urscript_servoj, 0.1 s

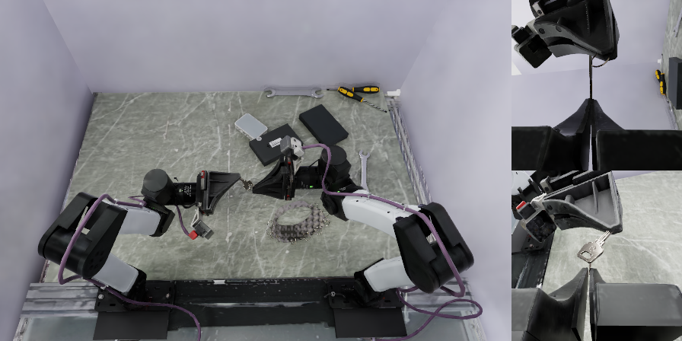R joints 28 80 33 44 -63 8, 223 -15 207, -1 100 -2, 98 0 -19, 3. L joints -24 87 20 75 67 93, 242 41 216, -2 -100 7, 18 -7 -98, 1. Camera -178 11 957, 52 -3 -86, -2 -100 2
servoj([0.4812, 1.4023, 0.5808, 0.7709, -1.0956, 0.1451]) # right
rq_move(246) # right
servoj([-0.4187, 1.5234, 0.3520, 1.3025, 1.1631, 1.6308]) # left
rq_move(251) # left

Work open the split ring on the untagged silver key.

servoj([0.4814, 1.4029, 0.5763, 0.7770, -1.0890, 0.1460]) # right
rq_move(255) # right
servoj([-0.4087, 1.5291, 0.3533, 1.3127, 1.1816, 1.6242]) # left
rq_move(208) # left
